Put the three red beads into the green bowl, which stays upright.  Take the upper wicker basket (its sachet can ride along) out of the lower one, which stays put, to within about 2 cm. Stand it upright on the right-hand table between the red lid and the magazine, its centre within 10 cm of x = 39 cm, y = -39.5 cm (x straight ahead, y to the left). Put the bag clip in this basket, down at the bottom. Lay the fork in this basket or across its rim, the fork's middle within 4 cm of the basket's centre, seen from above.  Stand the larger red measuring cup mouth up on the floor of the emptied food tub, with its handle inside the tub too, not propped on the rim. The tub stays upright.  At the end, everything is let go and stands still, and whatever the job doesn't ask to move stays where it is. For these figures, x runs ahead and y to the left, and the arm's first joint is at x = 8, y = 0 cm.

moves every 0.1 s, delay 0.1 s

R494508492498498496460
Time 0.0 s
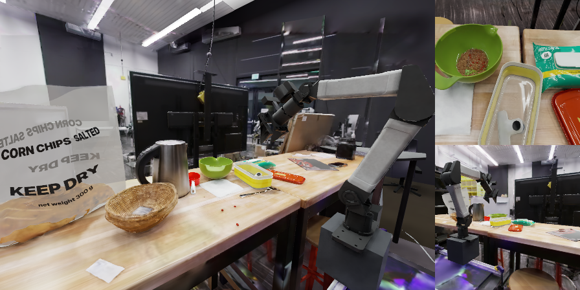C510 R553528432454567558579501562073

R489516483496495492460
R476528469492489487461
R468539459488486483482
R463549451485483479500
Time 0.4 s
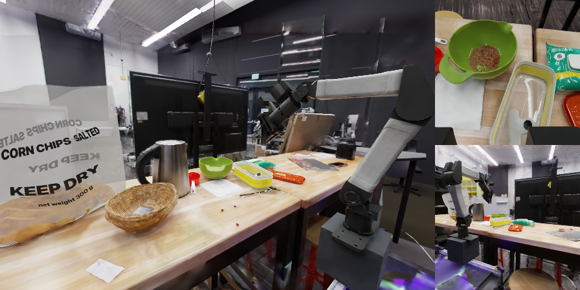C510 R547530426451570553573499569019

R462552447485482477500
R463551445485481477500
R463549445485480477500
R464548446486480477500
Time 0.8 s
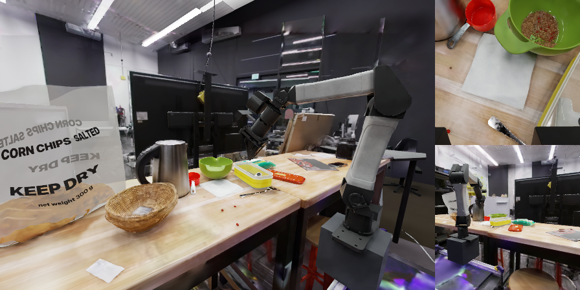C510 R529545407458586528551496586022

R464547445486480477500
R467544447486481478500
R470541449487482479500
R478534460489485482500
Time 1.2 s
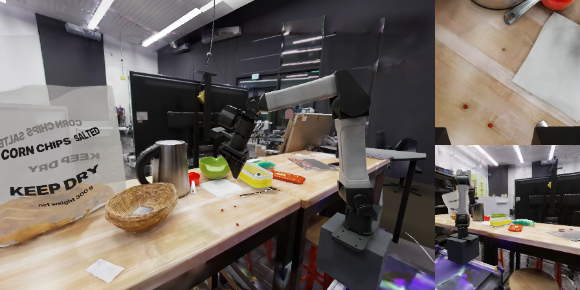C510 R514558391471595511530499595022

R485529468492488484500
R494522478494491487500
R499517484496493490500
R503513488497495492500
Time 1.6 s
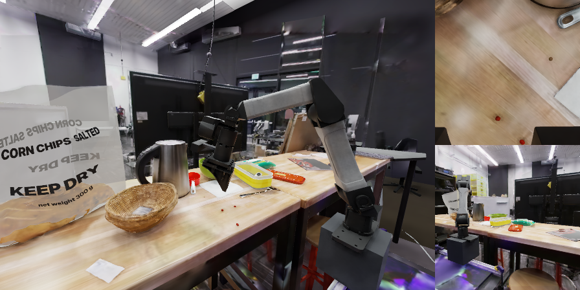C510 R508563384479598503521501598022

R504512491497496492500
R504511493498497493500
R505512494498498493500
R508512494498498494500
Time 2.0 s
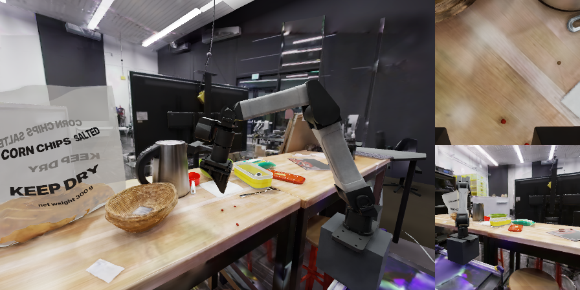C510 R506564382480598502519502598022

R508511495498498494500
R507511495498498494500
R507511495498498494500
R507510496498498495500
R505507497499499496500
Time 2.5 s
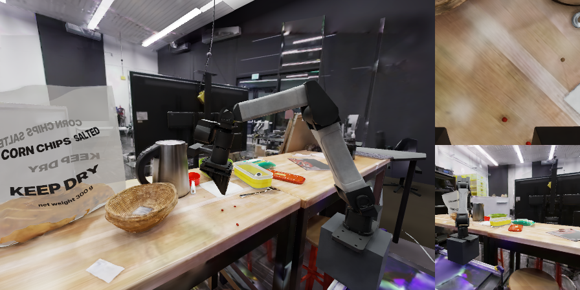C510 R508566381484599501518502598022

R503502498
R502501499
hold
hold
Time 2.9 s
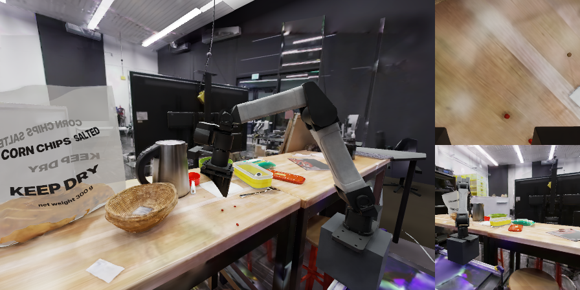C510 R508566381486599500518502598022

hold
R490511504501500503500
R482522508501500506500
R482532509501501505500
R487537510501501503500
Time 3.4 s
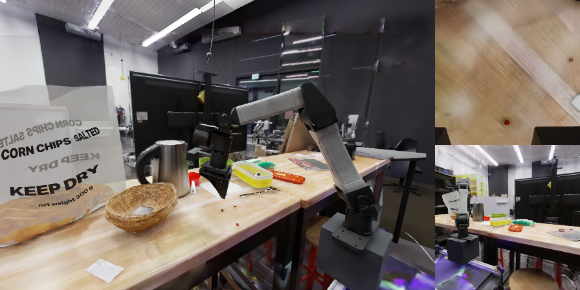C510 R506571381484599500517502599022

R493532507500501501500
R496524507
R497516507500501502500
R498512506
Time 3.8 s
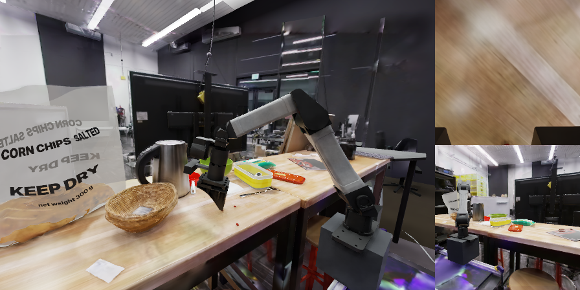C510 R506580382486599500517502598022

R499511505500501501500
R502511504500501499500
R502508503
R501506503
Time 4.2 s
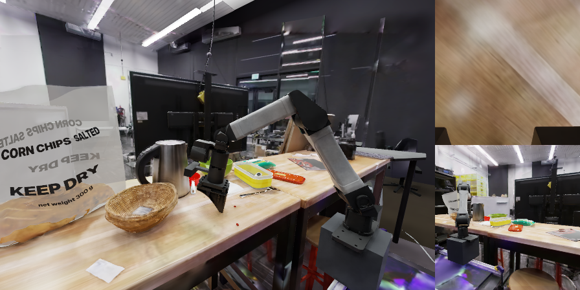C510 R506582382486599500517502598022

R500503504
R500503504
R500503504
R500503504
R500503504
R501503503
R501502502
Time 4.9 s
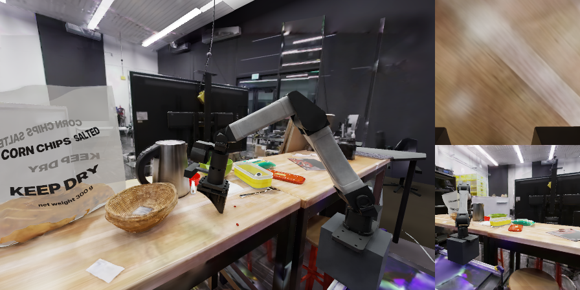C510 R506583383486599500518502598022

hold
hold
hold
R500500500500500501478
R500500500500500501478
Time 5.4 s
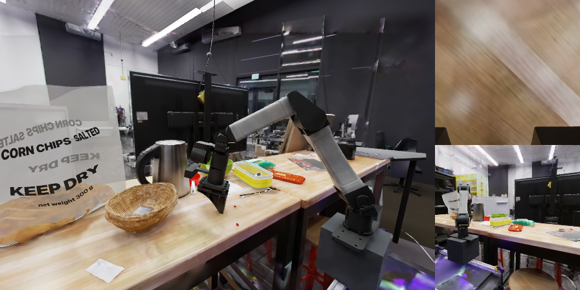C510 R506583383486599501518502598009

R500501498500500500490
R501497498500500500495
R501497498500500500495
R501497498500500500495
R501497498
R501498498
R501498498
R501498499
R501498499
R501498499
R501498500
R501498500
R501498500
R501498500
R501498500
R501498500
R501498499
R501498500
R501498500
R501498500
R501498500
R501498499
R501498500
hold
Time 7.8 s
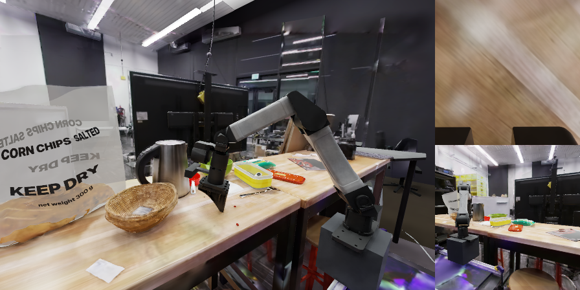C510 R506583383486599501518502598005

hold
R498498500
R497498500
R496498501
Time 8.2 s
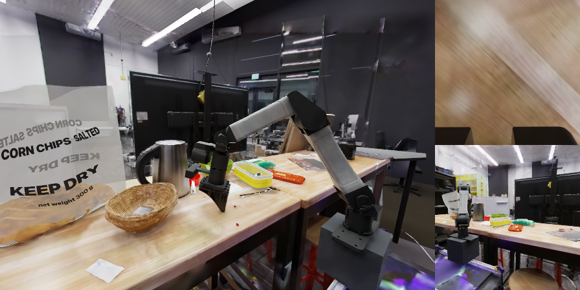C510 R507583383487599500518502598005

R496498501
R499486505
R501474510501501501495
R499462529503505506495
R494454549506509511495
R492455568507512514495
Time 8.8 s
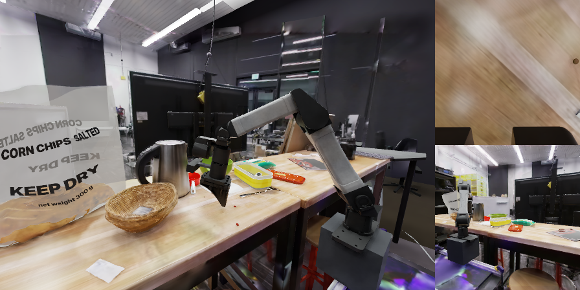C510 R507575388484599502523502597005

R492459577508513514495
R493465578508513513495
R496469575508512511495
R494470574507511511495
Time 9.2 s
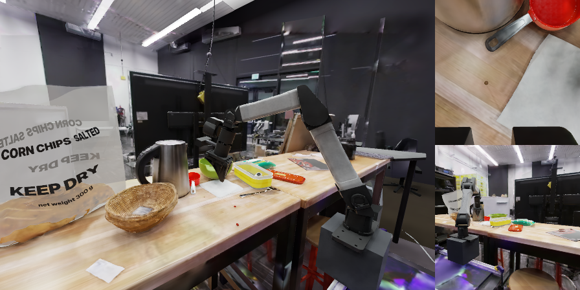C510 R505562413470595512540501592005

R493472575507510510495
R488478581508511512495
R485488586508513512495
R484501582508514514495
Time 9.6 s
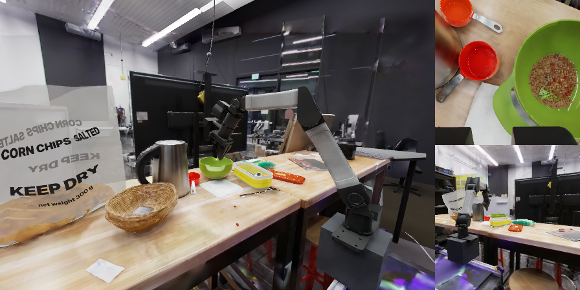C510 R503548436458587527552499585005

R480506580510516517495
R483524563507513513495
R482536552505510510495
R482551540501505504495
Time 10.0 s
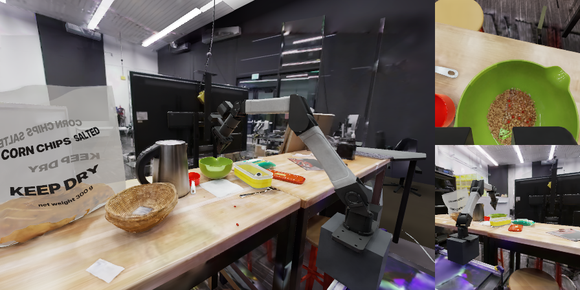C510 R501547459452578541565501576005

R483561530498502499495
R484564523497500497495
R485557519
R488541516
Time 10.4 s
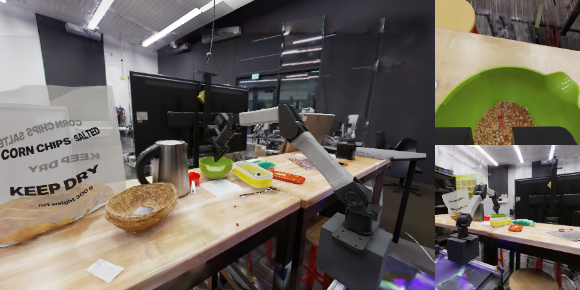C510 R497565466454579540568502574005

R489528515501500501495
R490520513
R492519512
R494520509
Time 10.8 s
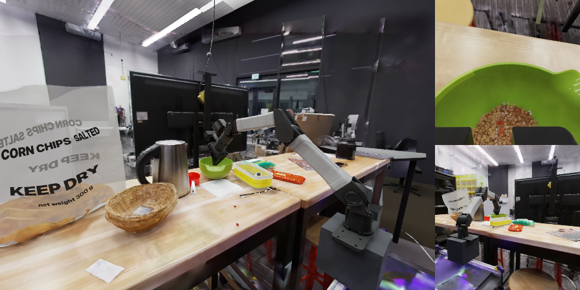C510 R495568468454579540568502574005

R495520508
R496520508
R497520507
R497520507
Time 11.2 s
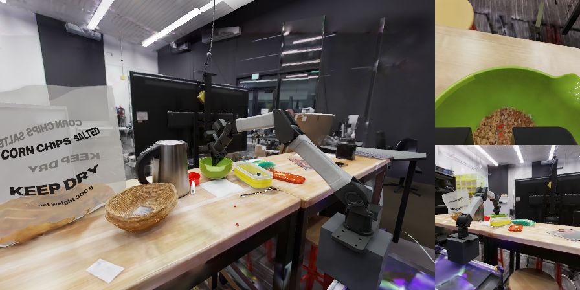C510 R495568468453578541568502574005

R497520507
R498519505
R499511503
R499502502
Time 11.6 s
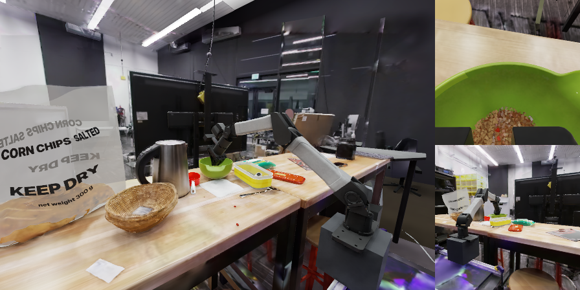C510 R495574469455580540568502573005

R497495501
R497493501
R498494500
R499496500
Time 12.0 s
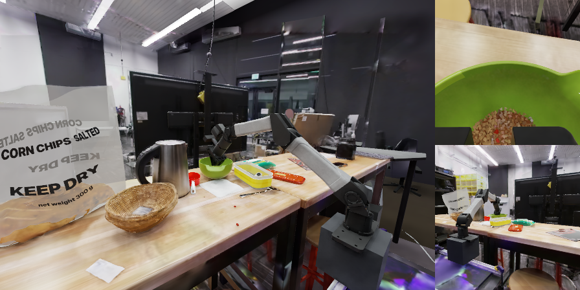C510 R494574470454579541568502573005

R500497499
R500498499
R500498499
R500498499
R500498499
R500498499
R501498499
R501498499
hold
R501498499
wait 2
R500498499499500499517
R501498499499500499517
R501498500500500499516
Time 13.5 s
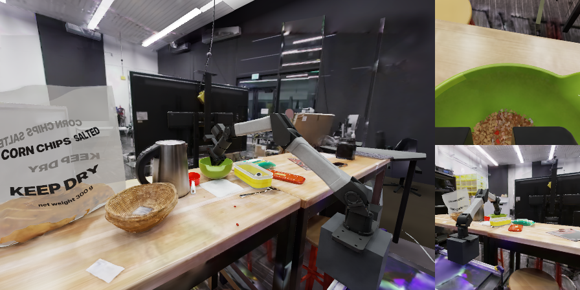C510 R494573470454579541568502574014

R501503499
R502505498
R502506499
R502505499
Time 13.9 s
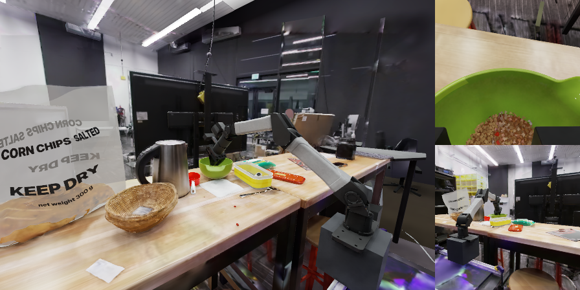C510 R494572470453578541568502574022

R502505499
R501504500
R501504500
R501504500
R500504500
R500504500
R500504499
R500504500
R501504500
R501503500
R500504500
R500503500
R500503500
R500503500
R500503500
R500503500
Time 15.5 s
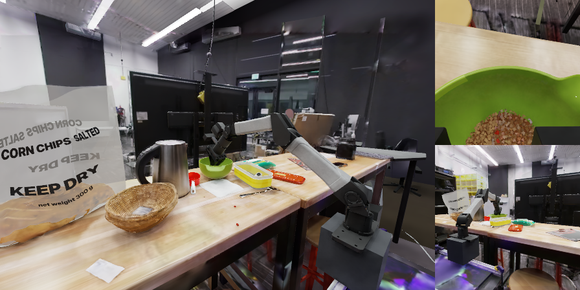C510 R494572470454579541568502574022

R500502500
hold
hold
hold
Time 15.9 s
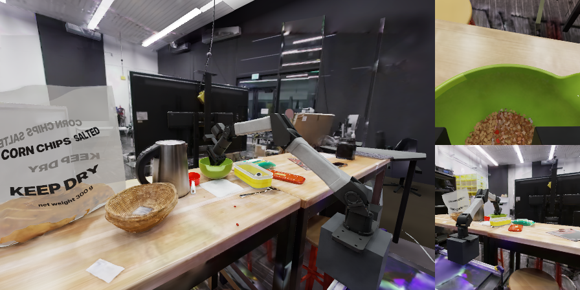C510 R494573470454579540568502574022

R506487495
R511476490499500500500
R517460481499500499500
R518435476
R517417468502496501500
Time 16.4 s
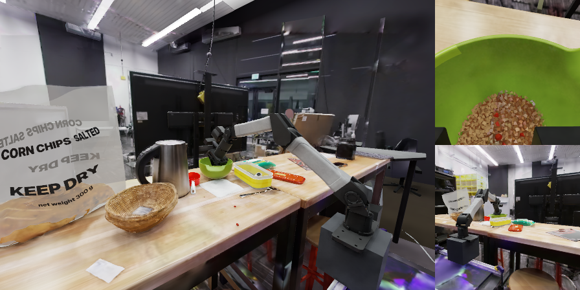C510 R500575465460585535568502574022

R516411463502493500500
R512422450501487497500
R510436439499482493500
R510455427498481492500
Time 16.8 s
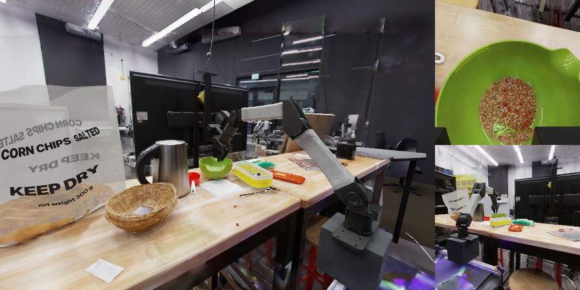C510 R504555454459585533561499579022

R509466421498481492500
R511480417498483494500
R511489419498485495500
R513500421498486495500
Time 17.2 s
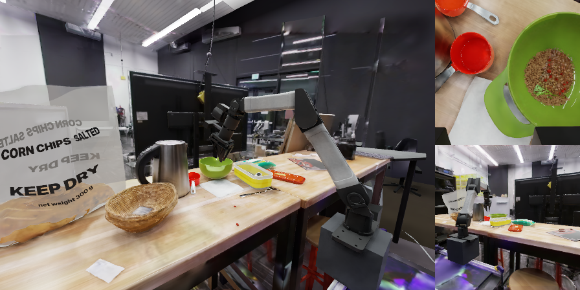C510 R507553427465591520544498590022

R511504425498486496500
R511506426498486496500
R509505427498486496500
R507505428498487497500
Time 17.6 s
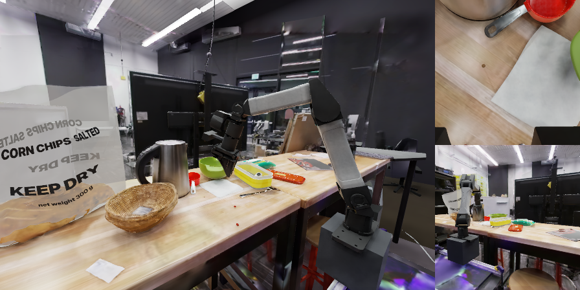C510 R513560404474596509529499596022

R507506428498487498500
R507506431498488498500
R506505435498489498500
R502500449498492500500
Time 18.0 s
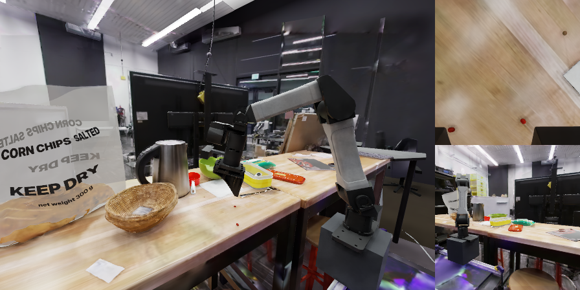C510 R518567379484599501510501599022

R501498459499494501500
R500496473499497502500
R500496481499498502500
R499495489
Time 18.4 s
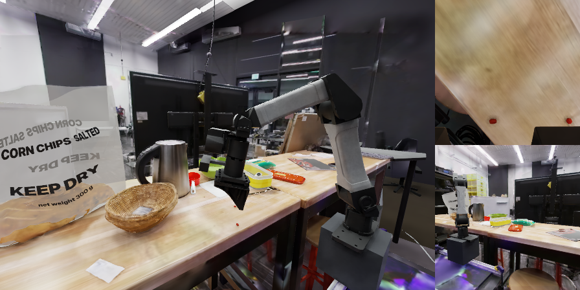C510 R520570366488599498500502600022

R499495491
R499494493499500503500
R497494495499500503500
R496492496499501504500
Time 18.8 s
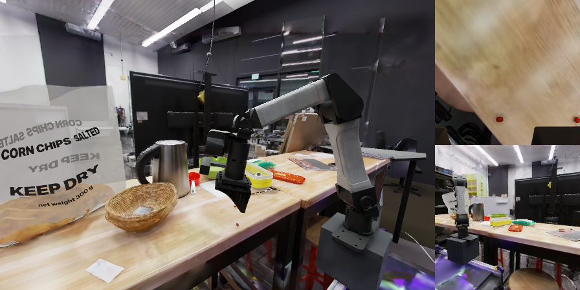C510 R521570365489599498500502600022

R496492497500501504500
R496492497500501504500
R496492497500501504500
R496493497499500504500
R496493498499500504500
R497493499500500504500
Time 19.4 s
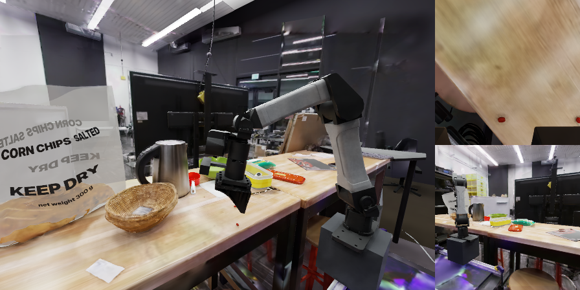C510 R520570364489599498500502600022

R498494500
R499497500
hold
R501502500
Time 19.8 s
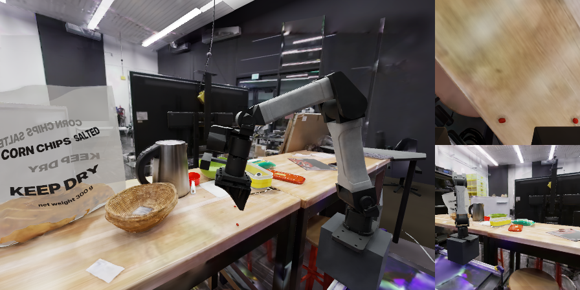C510 R519568364485599498500502600022

R501502500
R501502500
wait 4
R492511500500500502500
R482521501500500505500
R483530501500500504500
R487535501500500501500
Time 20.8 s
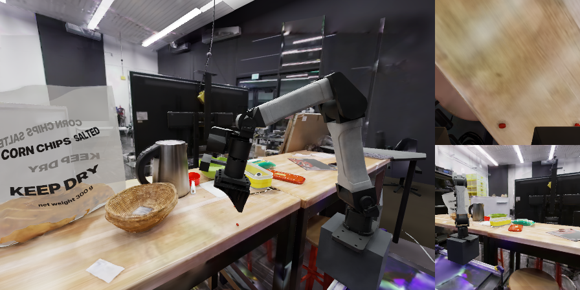C510 R517571364482598498500502600022

R494532501
R497526501500500498500
R498519501
R498516501500500499500
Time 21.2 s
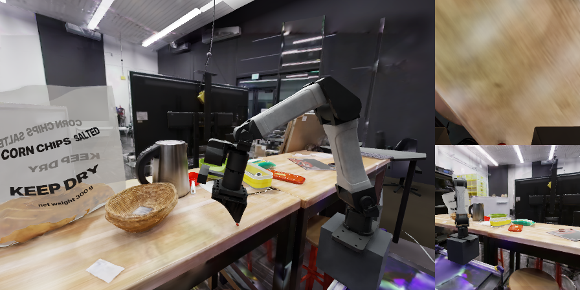C510 R516578364483598498500502600022

R501515501500500497500
R503515501500500496500
R503512501500500496500
R502510501
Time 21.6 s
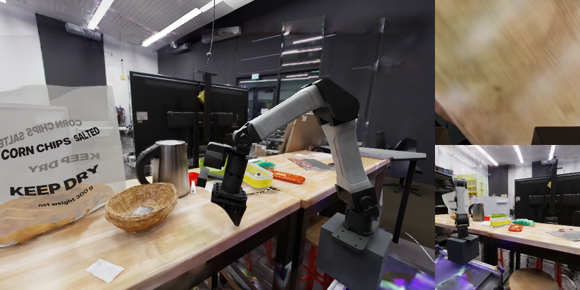C510 R517581364484599498500502600022

R501508501
R501508501
R501508501
R501508501
R501506501
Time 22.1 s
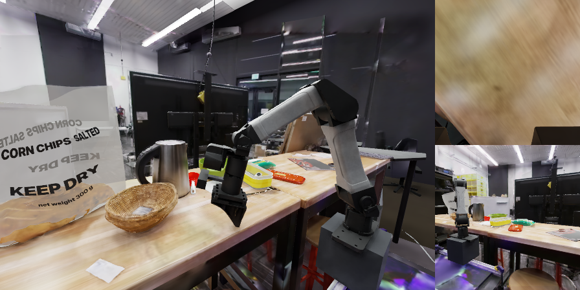C510 R517582364485599498500502600022

R500502501
hold
hold
R499500501500500500477
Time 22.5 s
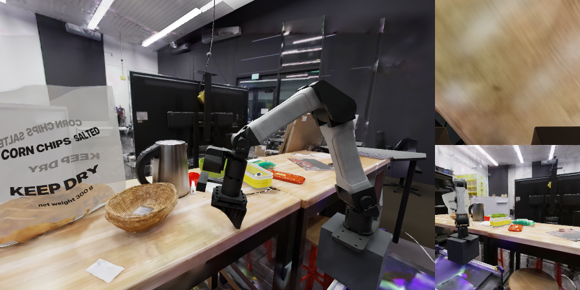C510 R517583364486599498500502600022

R499500501500500501477
R499500500500500501490
R499500500500500501493
R499500500500500501493
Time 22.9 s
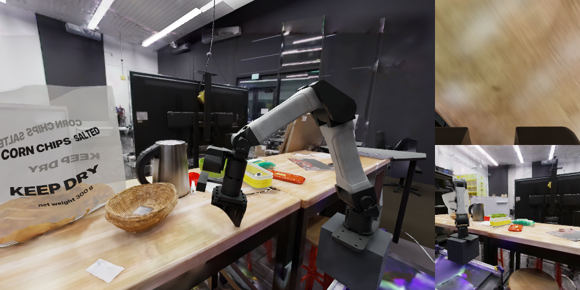C510 R517583364486599498500502600007

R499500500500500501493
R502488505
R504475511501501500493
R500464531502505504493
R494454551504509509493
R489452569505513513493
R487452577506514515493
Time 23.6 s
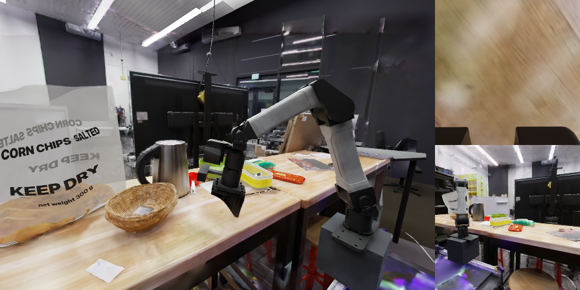C510 R517577373484599500507501600007

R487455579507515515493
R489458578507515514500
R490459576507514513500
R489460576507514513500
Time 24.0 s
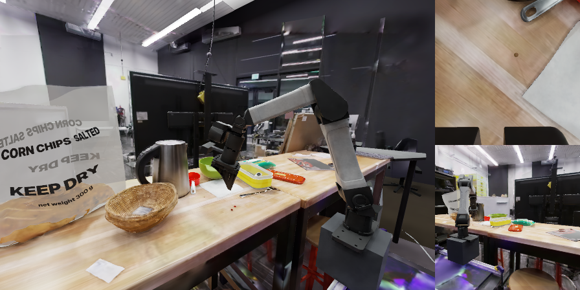C510 R511565403470595510529499596000

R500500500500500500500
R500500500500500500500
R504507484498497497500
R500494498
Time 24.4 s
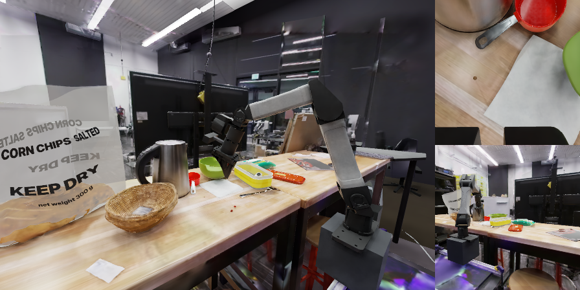C510 R510563408467594513532498595000

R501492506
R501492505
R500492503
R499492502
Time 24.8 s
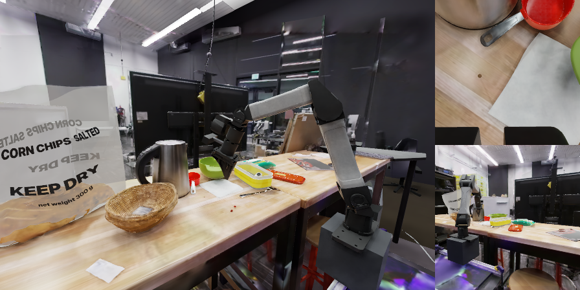C510 R510563409467594513533498594000

R499492502
R504496488499499498522
R509500473497498494522
R514505454494495490519
R517509439493492486500
R519510439493492486500
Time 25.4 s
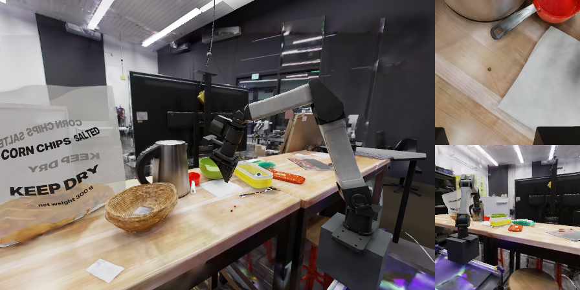C510 R511564402471595510530499595023

R521511447494493487500
R520510464495496489500
R517507475497497492500
R513505484498498494500
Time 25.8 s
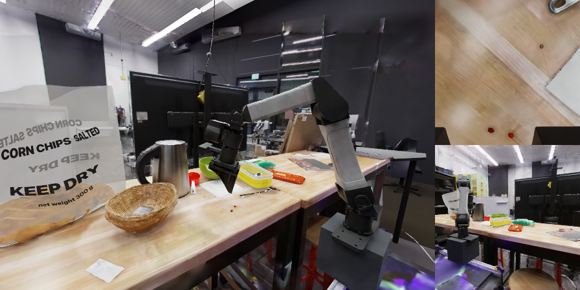C510 R513566387480598503521501598023

R512505487498499495500
R511504489498499496500
R510504490499499496500
R510504492499499496500
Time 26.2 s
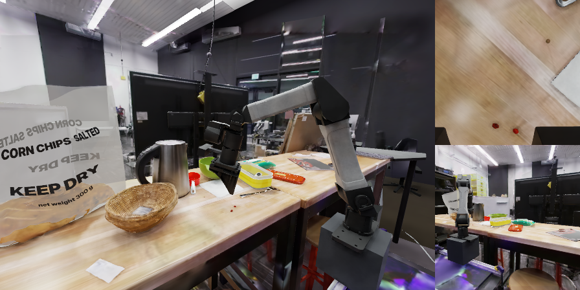C510 R514567386481598503521501598023

R509503493499499497500
R509503493499499497500
R509503494499499497500
R507501494
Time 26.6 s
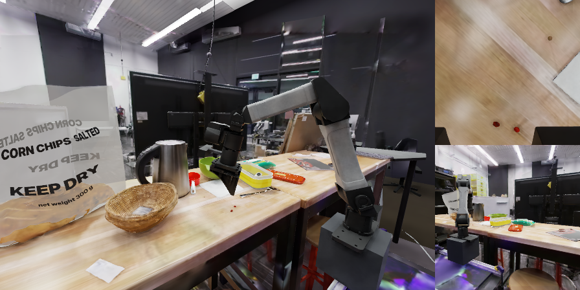C510 R516568385483599502521501598023

R504499496
R502498498
R501498500
hold
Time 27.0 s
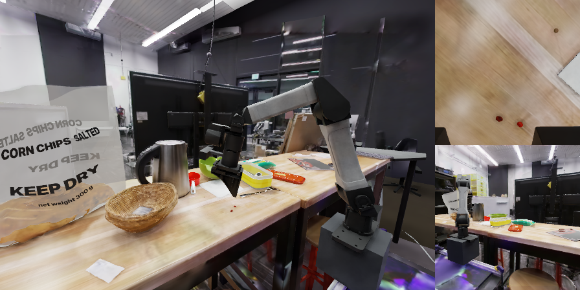C510 R517567384485599502520502598023

hold
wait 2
R490511502501501503500
R481521503502501506500
R480530503501500505500
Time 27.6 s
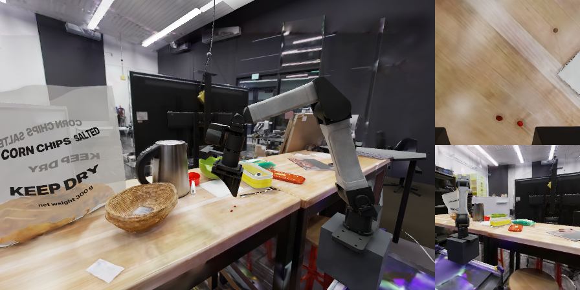C510 R516569384483599502520502598023

R482535502501500503500
R487535501500500500500
R493534500
R496529499500500497500
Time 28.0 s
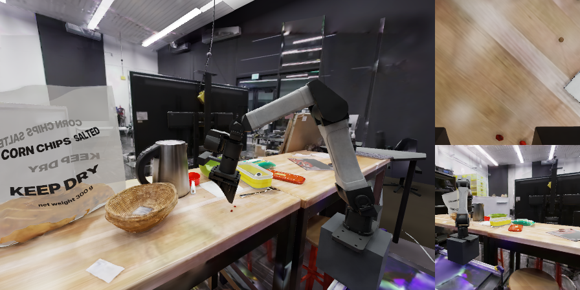C510 R514576384481598502521502598023

R496524499
R497521499
R499521499500499497500
R500518499500499497500
